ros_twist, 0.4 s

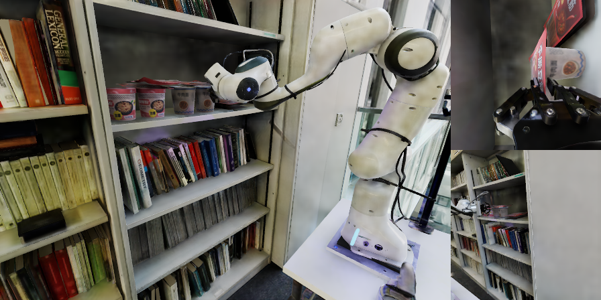R 634 189 563, 92 -38 0, 0 1 -100, 25. Camera -110 861 601, 66 -69 -31, -72 -69 1

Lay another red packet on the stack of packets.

twist: {linear: {x: 0.000, y: 0.001, z: 0.089}, angular: {x: -0.02, y: -0.01, z: -0.01}}
gripper: {position: 0.015}
